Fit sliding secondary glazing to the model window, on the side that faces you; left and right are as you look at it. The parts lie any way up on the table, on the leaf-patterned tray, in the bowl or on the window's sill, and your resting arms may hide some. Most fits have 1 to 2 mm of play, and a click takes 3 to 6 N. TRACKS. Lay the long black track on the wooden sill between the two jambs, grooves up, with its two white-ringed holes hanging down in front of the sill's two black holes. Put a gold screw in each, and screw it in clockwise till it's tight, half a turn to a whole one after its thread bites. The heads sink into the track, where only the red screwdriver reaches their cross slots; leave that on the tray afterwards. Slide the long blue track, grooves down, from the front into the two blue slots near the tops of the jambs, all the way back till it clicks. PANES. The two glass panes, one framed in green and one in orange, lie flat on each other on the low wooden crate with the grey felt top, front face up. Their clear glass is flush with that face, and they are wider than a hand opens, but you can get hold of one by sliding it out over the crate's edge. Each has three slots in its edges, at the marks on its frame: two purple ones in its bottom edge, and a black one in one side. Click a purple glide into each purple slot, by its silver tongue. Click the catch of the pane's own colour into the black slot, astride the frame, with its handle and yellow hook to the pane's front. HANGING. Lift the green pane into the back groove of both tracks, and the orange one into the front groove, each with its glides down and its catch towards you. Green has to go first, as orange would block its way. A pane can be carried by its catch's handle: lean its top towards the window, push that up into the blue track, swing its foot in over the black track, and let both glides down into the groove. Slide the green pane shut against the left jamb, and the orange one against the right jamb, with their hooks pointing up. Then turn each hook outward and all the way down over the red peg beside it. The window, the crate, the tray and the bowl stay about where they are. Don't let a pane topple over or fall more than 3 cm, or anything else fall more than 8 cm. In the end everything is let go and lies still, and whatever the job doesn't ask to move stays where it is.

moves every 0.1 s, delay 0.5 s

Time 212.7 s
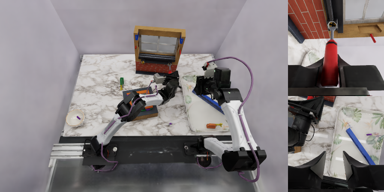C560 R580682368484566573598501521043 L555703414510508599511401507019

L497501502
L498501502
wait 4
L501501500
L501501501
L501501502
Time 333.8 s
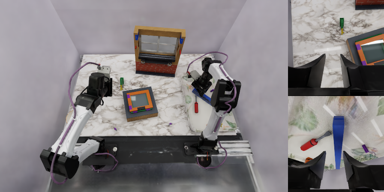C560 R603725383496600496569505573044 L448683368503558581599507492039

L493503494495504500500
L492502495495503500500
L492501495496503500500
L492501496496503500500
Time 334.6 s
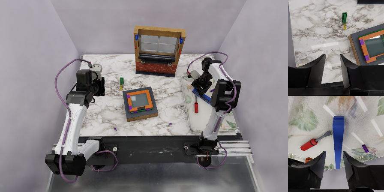C560 R603725383496600496569505573044 L440681367507565576600501490039

L499502496499502501500
L499502497499502502500
L498501497
L499501498
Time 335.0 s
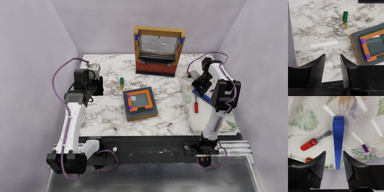C560 R603725383496600496569505573044 L439681366508566575599500490039

L499501498
hold
hold
hold
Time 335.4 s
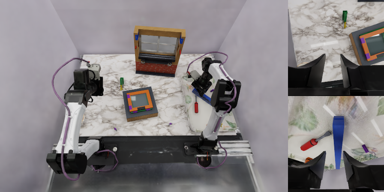C560 R603725383496600496569505573044 L439681366509566574599500488039

R502507501
R504513503501501500500
R506517503
R507520502501501499500
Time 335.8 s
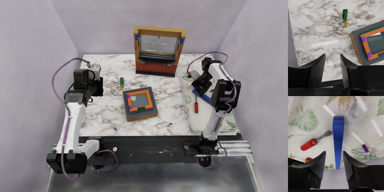C560 R603725383496600496569505573044 L438681366509567574599501487039

R506520500
R506517499
R505515499
R505516497
R504516496
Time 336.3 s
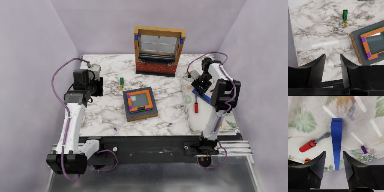C560 R603727384496600497568504573044 L438681366509567574599502487039

R504516495
R504513496
R504510496
R504508496
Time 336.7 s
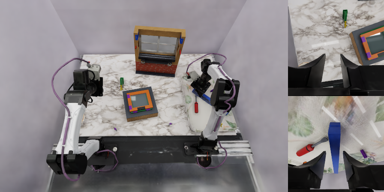C560 R603730385497600498568504573044 L438681366509567574599502487039

R504507495
R504507494
R504506495
R504504497
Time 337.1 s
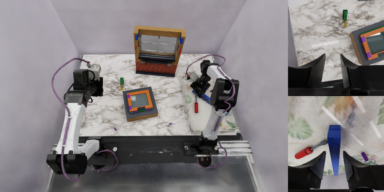C560 R603732385497600498568504573044 L438681366509567574599502487039

R503502499
hold
hold
hold
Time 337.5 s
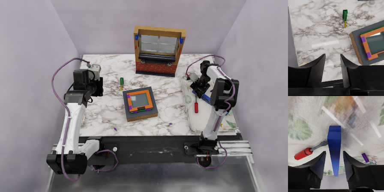C560 R603733385497600498568504573044 L438681366509567574599502487039

R499499500500499500460
R499499500500499500460
R499499500500500500470
R499499499500500500480
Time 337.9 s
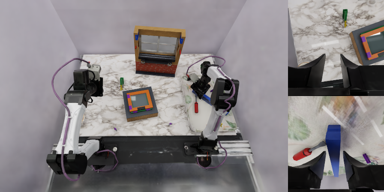C560 R604734384497600497569504572044 L438681365509567574599501487039

R499499499500500500480
R499499499500500500480
hold
hold
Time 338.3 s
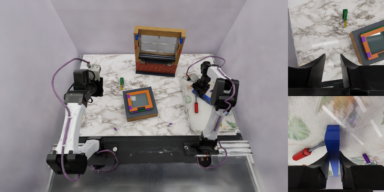C560 R604734384497600497569504573021 L438681365509567574599501487039

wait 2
R500482499
R500465499500501501490
R493451504503506506490
R487440510507511510490
R479442513510516515490
R475445510510519519490
R472448510510521521490
R471449512511522522490
R470449514512522523490
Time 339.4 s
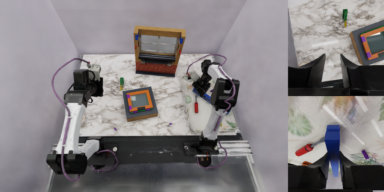C560 R604729385496600497569506572021 L438681365509567574599501487039

R469448515513522523490
R469446517514522523490
R469444519514522523490
R468443522515522524490
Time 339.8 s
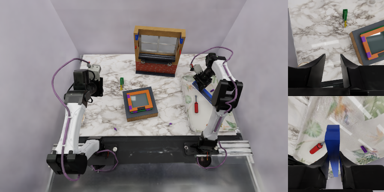C560 R598718389482598506579511561021 L438681365509567574599501487039

R468443524516522524490
R468443525517522524490
R469443524517522524490
R469445523516521524490
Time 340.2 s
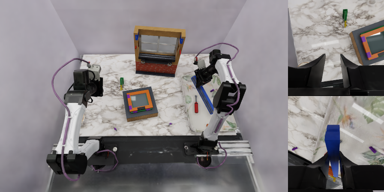C560 R591710391467593516586523545021 L438681365509567574599501487039

R468445524516521525490
R469444525517520525490
R468442526518520525490
R467439526519519525490
